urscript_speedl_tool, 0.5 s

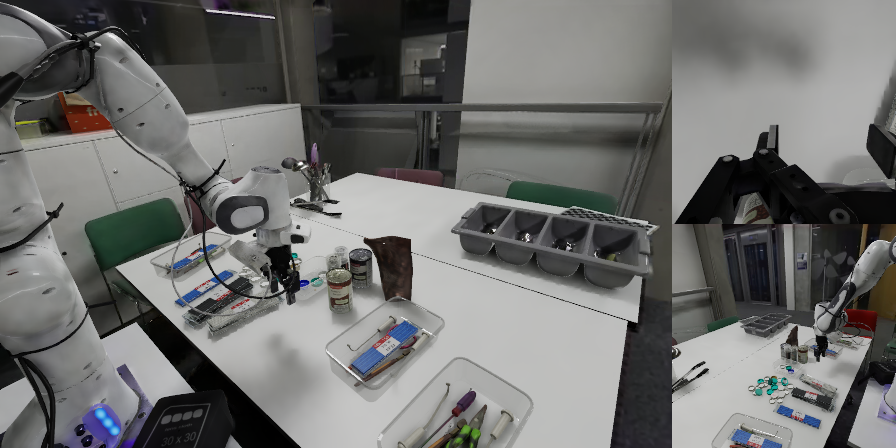R -177 521 710, -3 100 0, -70 -2 72, 69. Camera 627, -3 41 91, 100 7 0

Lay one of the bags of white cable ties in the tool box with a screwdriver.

speedl(in_tool([0.056, 0.136, 0.011, 0.01, 0.01, -0.01]), a=5)
rq_move(53)
